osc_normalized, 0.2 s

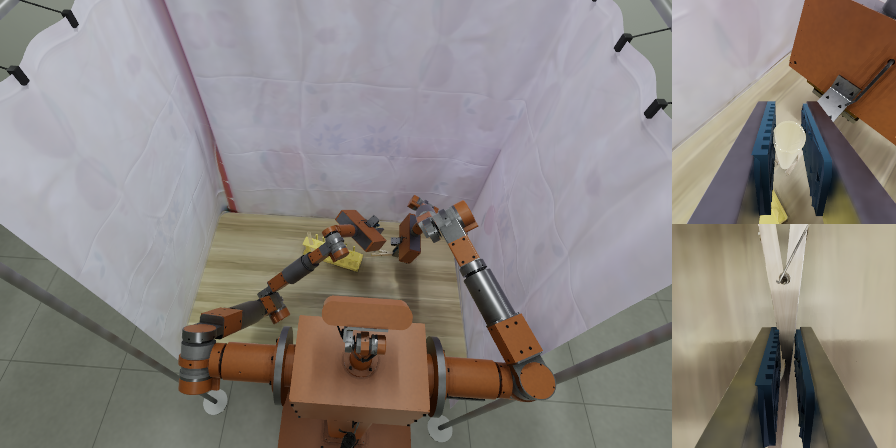R 534 -153 75, 0 28 -96, 100 -4 -1, 7. L 537 -65 232, 50 -55 -67, -74 -68 0, 13. Camera -196 43 1368, 55 3 -84, 7 -100 1

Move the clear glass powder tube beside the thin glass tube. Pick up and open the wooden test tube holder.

[0.000, -0.001, 0.000, 0.000, 0.000, 0.000, 1.00, 0.019, -0.038, -0.025, 0.013, 0.001, -0.017, 1.00]
